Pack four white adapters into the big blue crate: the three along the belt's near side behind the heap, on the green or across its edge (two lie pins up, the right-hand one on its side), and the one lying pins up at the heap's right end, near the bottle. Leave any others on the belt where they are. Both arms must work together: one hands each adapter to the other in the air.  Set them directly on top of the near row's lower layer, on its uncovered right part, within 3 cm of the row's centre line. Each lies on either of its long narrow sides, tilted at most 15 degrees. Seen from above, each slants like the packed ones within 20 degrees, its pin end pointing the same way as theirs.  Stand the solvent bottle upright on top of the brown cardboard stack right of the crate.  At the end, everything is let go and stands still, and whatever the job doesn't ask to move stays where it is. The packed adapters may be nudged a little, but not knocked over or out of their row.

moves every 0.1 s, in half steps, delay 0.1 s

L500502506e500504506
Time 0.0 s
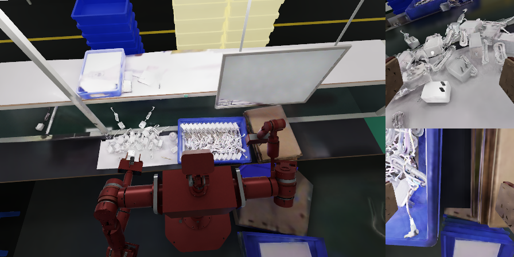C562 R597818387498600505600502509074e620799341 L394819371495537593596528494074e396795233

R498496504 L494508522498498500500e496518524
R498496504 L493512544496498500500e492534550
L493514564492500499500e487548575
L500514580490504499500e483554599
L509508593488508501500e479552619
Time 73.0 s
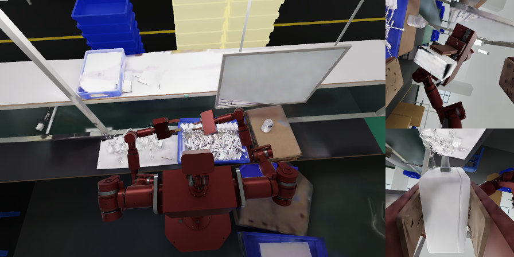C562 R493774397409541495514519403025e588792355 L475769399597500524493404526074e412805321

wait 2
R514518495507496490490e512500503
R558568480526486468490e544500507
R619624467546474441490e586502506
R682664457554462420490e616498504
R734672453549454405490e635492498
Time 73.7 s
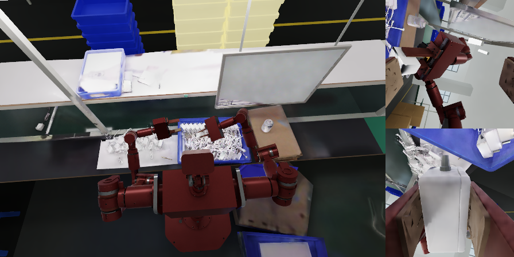C562 R516799389434575496544534417025e602792355 L475769399597500524493404526074e412805321

R766650451537452400490e635484488
R762610449525456410490e624480481
R718568454513466427490e600482477
R637534470505480454490e561486484
R553512488501494484490e525494492
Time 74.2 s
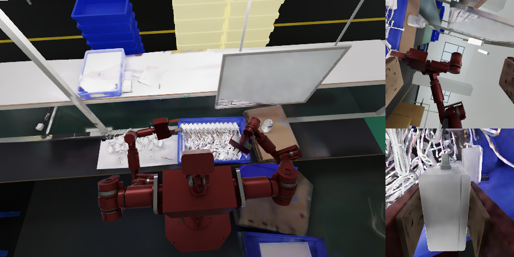C562 R571824377498600502583503445025e628789352 L475769399597500524493404526074e412805321

R510502499
hold
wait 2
R500512498
R500524498
R500528498
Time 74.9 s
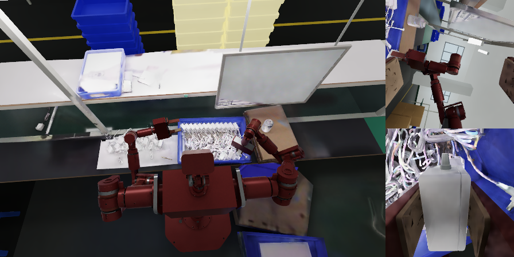C562 R575827377501600503584501446025e631788351 L475769399597500524493404526074e412805321

R500528498
R500528498
R500528500
R500528500
R500528498
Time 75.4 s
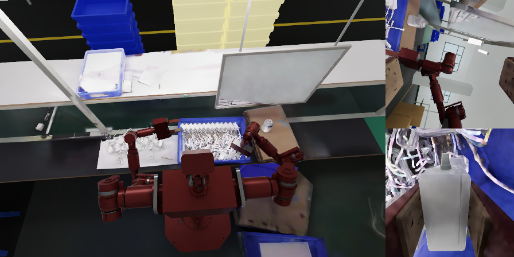C562 R574833377501600503584501446025e632790348 L475769399597500524493404526074e412805321

R500522498
R500516500
R500508500498500502514
R500502500498500502511
R502500500500500500505
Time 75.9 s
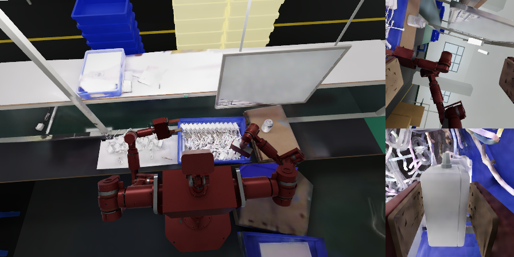C562 R575838377501600502584501446038e633792346 L475769399597500524493404526074e412805321

hold
Re494506496
Re494506496
hold
R500488500
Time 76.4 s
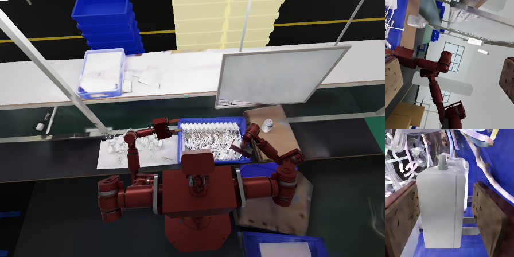C562 R575838377501600502584500446036e633792345 L475769399597500524493404526074e412805321

R500476500
R500472500
R500472500
R500472500
R500472502
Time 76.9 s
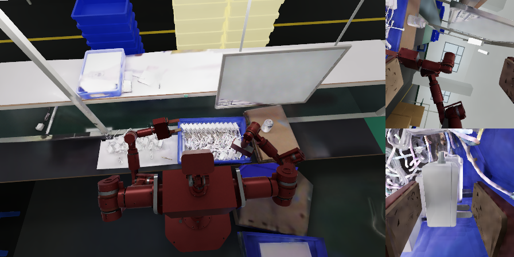C562 R576833376501600501584500446036e632791347 L475769399597500524493404526074e412805321

R500470502
R498472500
R496472500500500500537
R494472500500500500537
R494472502500500500513
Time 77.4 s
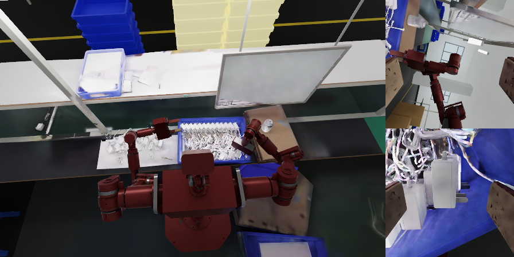C562 R575825376501600501584499446067e630789351 L475769399597500524493404526074e412805321

R494472502
R494472500e477500510
R492472499e477500510
R492474499
R494478500
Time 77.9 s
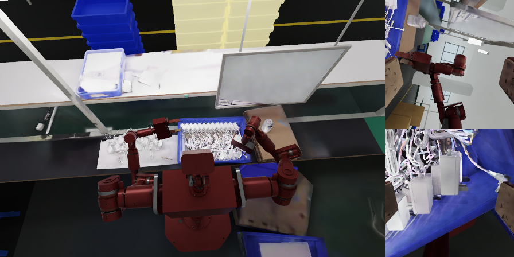C562 R573818376502600501584499446074e626787355 L475769399597500524493404526074e412805321

R498488500
hold
hold
hold
hold
hold
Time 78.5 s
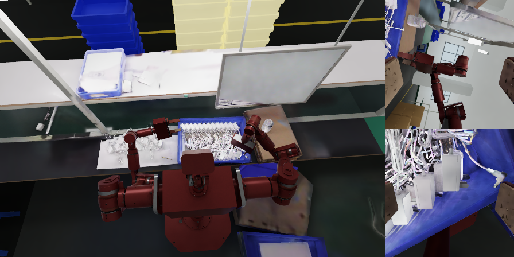C562 R573815376501600501584500446074e624786356 L475769399597500524493404526074e412805321

hold
hold
hold
hold
hold
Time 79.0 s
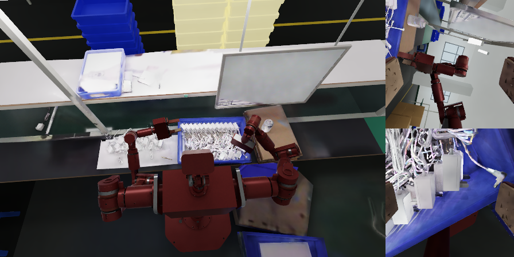C562 R573815376501600501584500446074e624786357 L475769399597500524493404526074e412805321

hold
hold
hold
hold
hold
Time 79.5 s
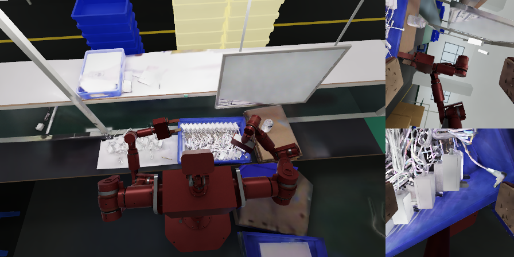C562 R573815376501600501584500446074e624786357 L475769399597500524493404526074e412805321

done
